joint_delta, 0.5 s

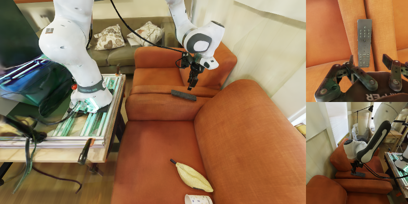R joints 9 31 4 -119 -2 141 26, 517 131 304, -19 -1 -98, 18 98 -4, 74. Camera 314 -474 816, -3 68 -74, 100 1 -3

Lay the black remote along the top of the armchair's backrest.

R509548492497490551505499
